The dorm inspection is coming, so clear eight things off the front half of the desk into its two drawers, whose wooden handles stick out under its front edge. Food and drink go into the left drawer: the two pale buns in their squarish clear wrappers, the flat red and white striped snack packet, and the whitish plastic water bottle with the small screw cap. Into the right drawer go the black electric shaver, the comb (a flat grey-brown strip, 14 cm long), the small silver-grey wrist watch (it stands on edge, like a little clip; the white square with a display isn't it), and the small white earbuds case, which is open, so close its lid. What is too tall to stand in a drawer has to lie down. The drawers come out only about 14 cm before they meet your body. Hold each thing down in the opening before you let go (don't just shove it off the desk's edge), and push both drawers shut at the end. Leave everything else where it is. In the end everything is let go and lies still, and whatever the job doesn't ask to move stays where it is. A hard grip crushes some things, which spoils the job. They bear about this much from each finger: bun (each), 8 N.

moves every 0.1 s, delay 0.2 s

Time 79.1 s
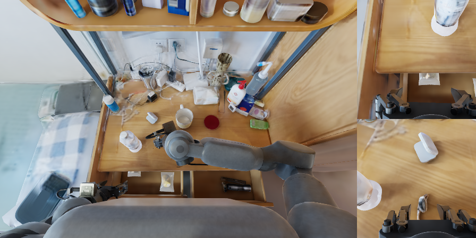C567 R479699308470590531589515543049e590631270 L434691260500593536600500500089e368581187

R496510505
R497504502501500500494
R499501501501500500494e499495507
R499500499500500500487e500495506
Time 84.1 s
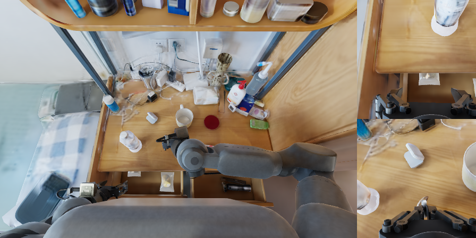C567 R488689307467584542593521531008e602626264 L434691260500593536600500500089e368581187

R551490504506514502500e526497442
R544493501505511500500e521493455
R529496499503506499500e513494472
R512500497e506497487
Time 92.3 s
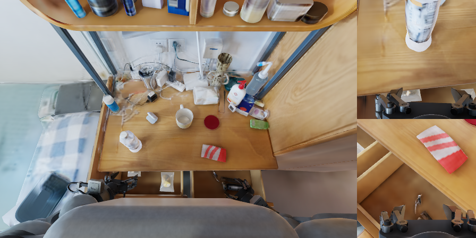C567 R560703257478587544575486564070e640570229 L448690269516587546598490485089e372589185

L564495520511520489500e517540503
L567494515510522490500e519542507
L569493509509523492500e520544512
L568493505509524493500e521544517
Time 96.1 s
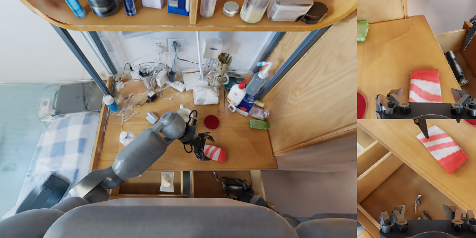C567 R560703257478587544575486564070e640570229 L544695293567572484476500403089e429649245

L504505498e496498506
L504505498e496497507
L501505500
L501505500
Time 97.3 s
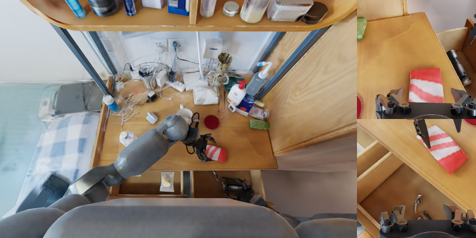C567 R560703257478587544575486564070e640570229 L547700292567572484476500403089e429648248

L503504499
L502504499
L502505499e497498505
L501506499e497498506
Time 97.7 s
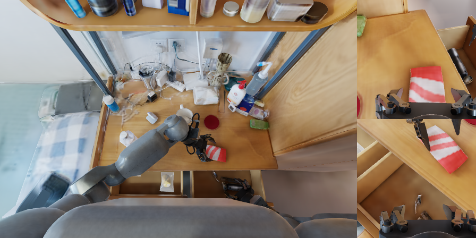C567 R560703257478587544575486564070e640570229 L548702292567572484476500403089e429648248

L499505500
L499505500
L500505500
L500506500
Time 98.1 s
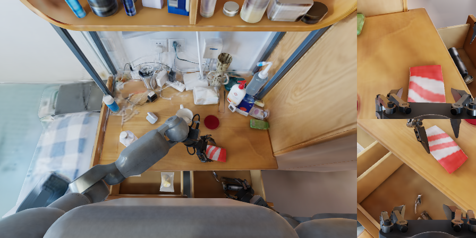C567 R560703257478587544575486564070e640570229 L548704292567572484476500403089e429648249

L501503499
L501503499e497498505
L501504499e497498506
L499504500
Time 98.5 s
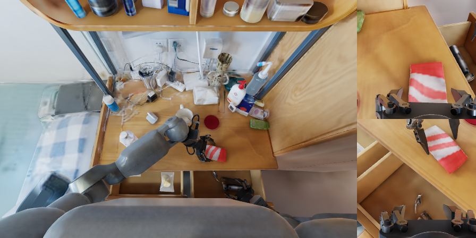C567 R560703257478587544575486564070e640570229 L548705292567572484476500403089e429648249

L500504500
L500504500
L500500500
L500500500
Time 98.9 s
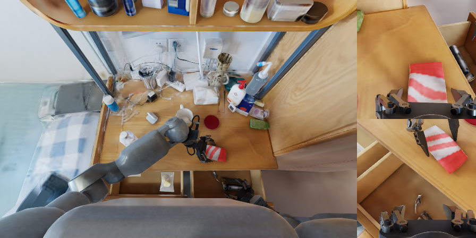C567 R560703257478587544575486564070e640570229 L548706292568572484476500403089e428647250

hold
hold
L500499500
L500497500
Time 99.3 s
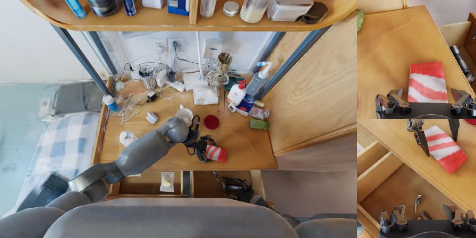C567 R560703257478587544575486564070e640570229 L548706292567572484476500403089e428647250

L500497500500500500495
L501498500500500499495
L500499500500500499492
L500499500500500499492
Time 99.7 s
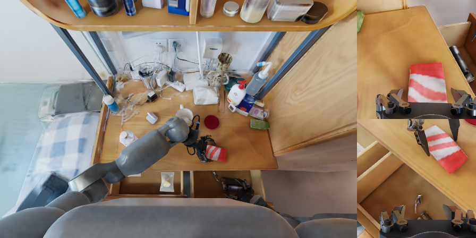C567 R560703257478587544575486564070e640570229 L548706292567572483476500403087e428647250

L499500501500500500492
L500500501500500500492
L500500500500500500492
L500500500500500500492
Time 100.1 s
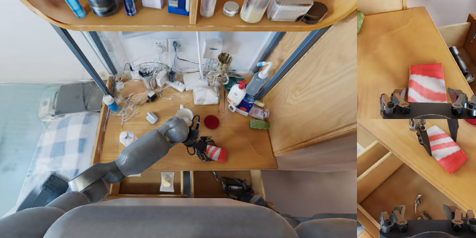C567 R560703257478587544575486564070e640570229 L548706292568572483476500403076e428647250

L500500500500500500492
L500500500500500500492
L500500500500500500492
L500500500500500500492
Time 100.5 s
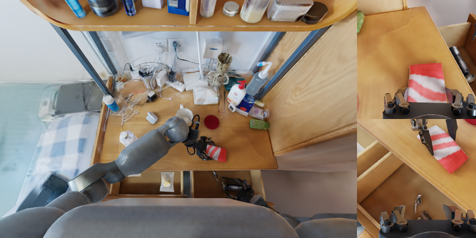C567 R560703257478587544575486564070e640570229 L548706292568572483476500403068e428647250

L500500500500500500495
L500500500500500500495
L498486498500500500506
L495473496
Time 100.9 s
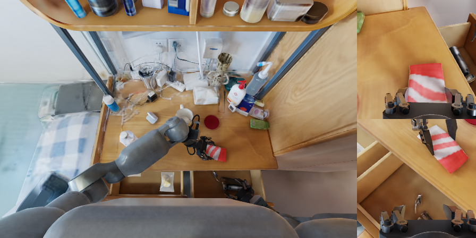C567 R560703257478587544575486564070e640570229 L548706292568572483476500403067e428647250

L489468491
L483472487
L488484490
L498493495
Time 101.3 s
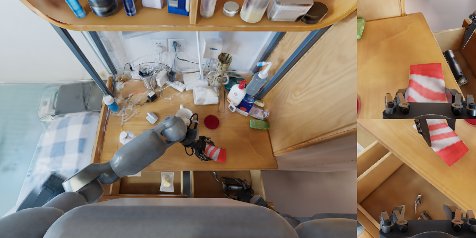C567 R560703257478587544575486564070e640570229 L544697290567572483476500403067e424646250

L501498499
hold
hold
hold
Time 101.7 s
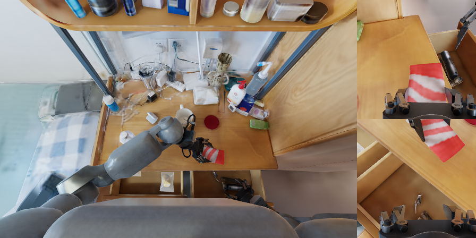C567 R560703257478587544575486564070e640570229 L543695288568572483476500403067e420646247

Le499500498
L500499498500498498500e496501493
L501499496499495496500e493501485
L500499492497492494500e489502478
L499498491497490492500e486501472
L496497491497488491500e484500466
L494496491496485491500e482498461
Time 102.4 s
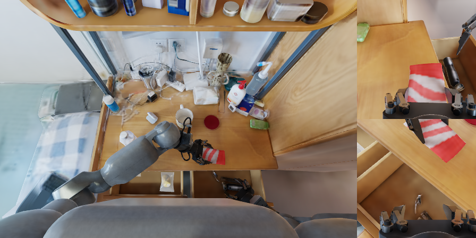C567 R560703257478587544575486564070e640570229 L543694286574567488485499401067e417646241

L490495491495483491500e480495457
L484495492494481491500e478491454
L478495494494478492500e477487452
L472496494493477494500e476482451
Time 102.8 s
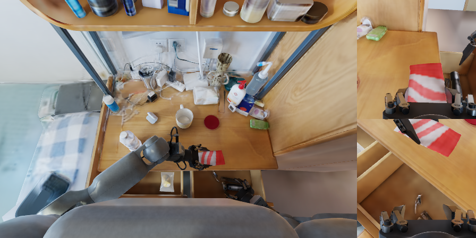C567 R560703257478587544575486564070e640570229 L539692284583556503508493401067e410645225

L466497492492476496500e476478451
L459499494492474497500e475473453
L453500491491475499500e474468456
L448503489490475501500e475465460
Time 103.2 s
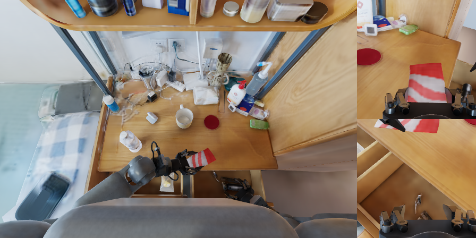C567 R560703257478587544575486564070e640570229 L526692283581551527541481411067e400637206

L445503487490475503500e476462464
L443505481489476505500e477460468
L443505478489478506500e478459474
L444505475489479507500e479459480
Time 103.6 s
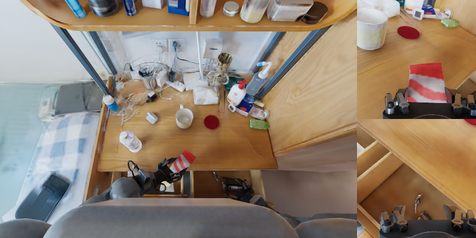C567 R560703257478587544575486564070e640570229 L504694279566559546571472436067e390623191

L445504472488481508500e480460484
L449503469488483508500e482462488
L453501469489485508500e484465493
L459501468489487508500e486468496
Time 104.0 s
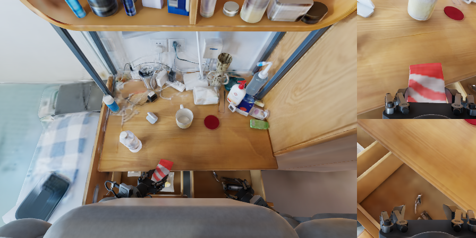C567 R560703257478587544575486564070e640570229 L480697268543574551589472465067e381607183

L464499470490489508500e488473498
L471498474492492507500e490477500
L477497478493494505500e492482501
L483498484495495504500e494487501
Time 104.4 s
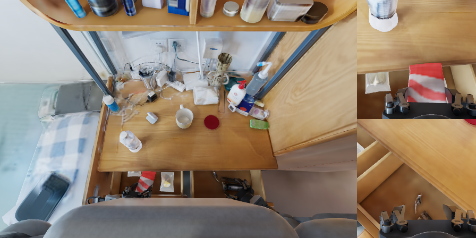C567 R560703257478587544575486564070e640570229 L463698256524586545597480485067e376595181

L491498492498497502500e497493501
L498499497e499497500
hold
hold
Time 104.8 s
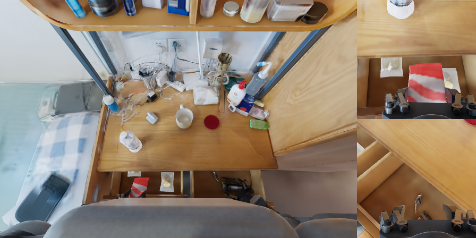C567 R560703257478587544575486564070e640570229 L457698250518589541598484492067e374590181

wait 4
L501510504497500501500
L502521509495499503500
L502526513495499503500
L504527512494499502500
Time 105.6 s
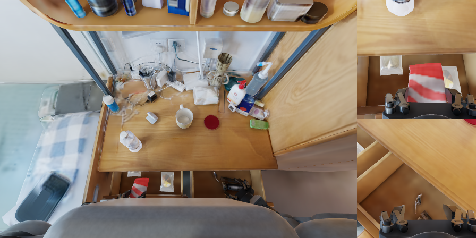C567 R560703257478587544575486564070e640570229 L457700251517591538599485493067e376593181

L502527512494499503500
L503527512494499503500e512535517
L503526512496499503500e507531522
L503526514499500503500
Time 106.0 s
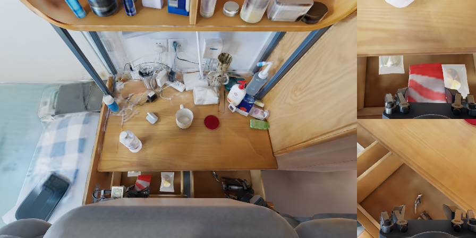C567 R560703257478587544575486564070e640570229 L458711255513594531599488496067e384608180

L504526514501499503500
L503525515504499503500e507520516
L503524515505499503500e504517518
L501525516505500504500
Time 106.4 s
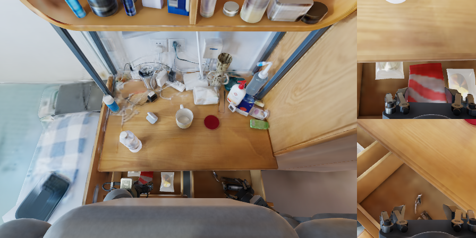C567 R560703257478587544575486564070e640570229 L460720261509595531600492498067e388618186

L502524518506500503500
L502524519508499502500
L501524520508499502500
L502524519507500502500
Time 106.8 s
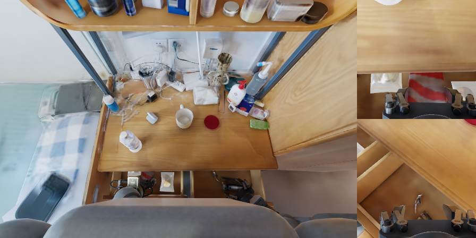C567 R560703257478587544575486564070e640570229 L460729269504592540600496498067e391625190

L501524521508499502500
L501524520508499502500
L501522517507500502500
L501519516506500502500
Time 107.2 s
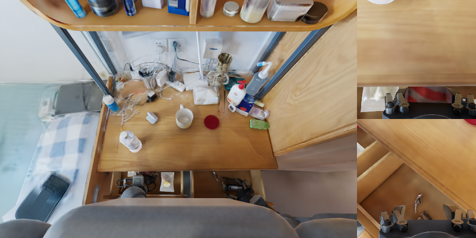C567 R560703257478587544575486564070e640570229 L461738277502586551600498499067e397630193

L501513509503500501500
L501508503
L501503501500500500514
L502501501500500500512
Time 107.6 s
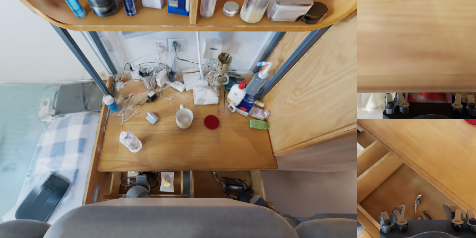C567 R560703257478587544575486564070e640570229 L461744282500582557600500499067e401634195

L502500501500500500509
hold
hold
hold
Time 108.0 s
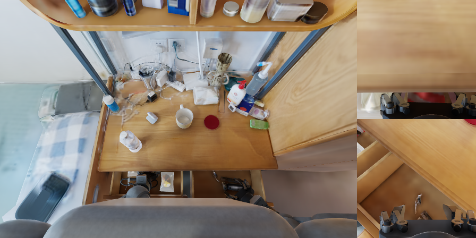C567 R560703257478587544575486564070e640570229 L461744282500582557600500500078e401634195

hold
L500494494
L499487489498500499500
L498475478495501498500
L495465473493501498500
L496460471492502497500
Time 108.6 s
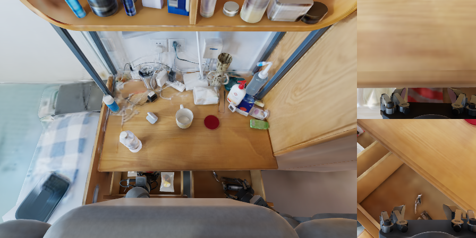C567 R560703257478587544575486564070e640570229 L461741279501584555600500499078e398632193

L497457471492502496500
L494454477493502496495
L493452481495502496495
L489451487497502496492
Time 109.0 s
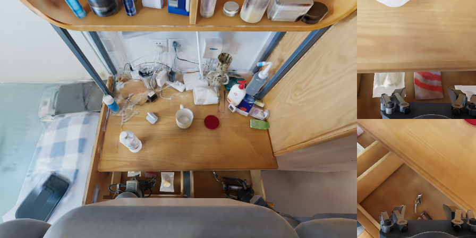C567 R560703257478587544575486564070e640570229 L459726267505590544600496497077e388620190

L488451488496502495492
L488454492497502496492
L490456494498502496493
L496474495499501497495
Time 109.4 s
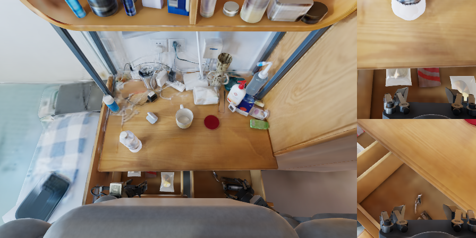C567 R560703257478587544575486564070e640570229 L453708261511592538599490495068e375604192

L500490500
hold
hold
hold
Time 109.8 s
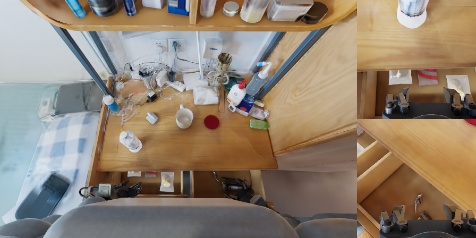C567 R560703257478587544575486564070e640570229 L452700260514592536599487494063e369594195

hold
L502500501e501500498
L505500501501498496500e503500493
L509501503502495492500e505497485
L508502504504493489500e507494479
L506501506506492488500e509491473
L499499505507491488500e511486469
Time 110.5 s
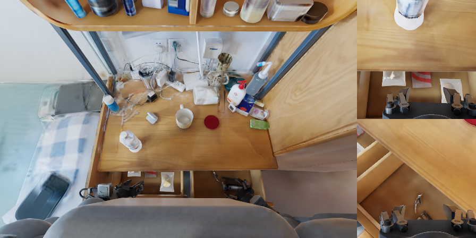C567 R560703257478587544575486564070e640570229 L455699261521589540598478498063e370593192

L493495505509491488500e512481467
L484492502510493490500e513475466
L477490498511495492500e515471467
L471486494512496494500e515467469
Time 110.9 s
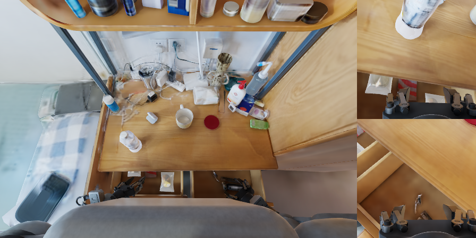C567 R560703257478587544575486564070e640570229 L456696264532578554591459505063e374587180

L467484488511498497500e515465473
L467484483510501499500e514465477
L470484481509503501500e513467482
L474486481507503502500e511471487
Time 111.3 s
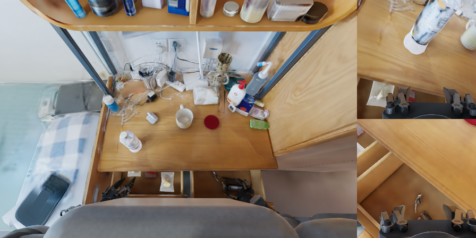C567 R560703257478587544575486564070e640570229 L445687261538562569587450498063e380573167

L481489484504503502500e508477491
L488494489502502501500e505486495
L494498495e503494498
L497500498
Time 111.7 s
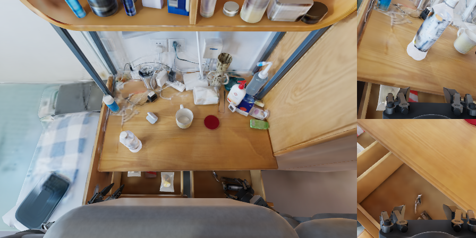C567 R560703257478587544575486564070e640570229 L438683256540558571587452490063e384564163

hold
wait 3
L499497507503501500500e502505498
L500488526511505501500e505516495
L501476549522510502500e509533492
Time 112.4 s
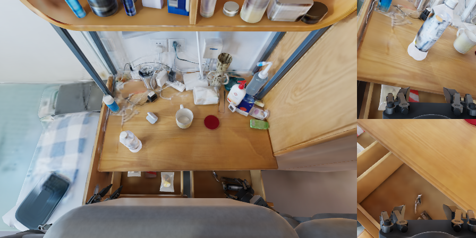C567 R560703257478587544575486564070e640570229 L437682255540557572587452489063e385564162

L501465562530514503500e513548492
L500461563533517505500e515558495
L499461558532518507500e516562501
L497465550530516509500e516562507
